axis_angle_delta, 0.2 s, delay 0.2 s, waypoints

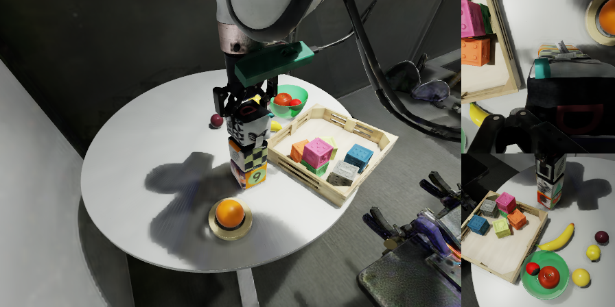R 539 327 219, -2 -1 -100, -3 100 -1, 81. Camera 164 528 547, 65 -25 -72, -44 -89 -9

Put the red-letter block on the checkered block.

position: 0.5 0.2 -0.5; rotation: 0.36 -0.93 -0.02 1.0; gripper: 4.0
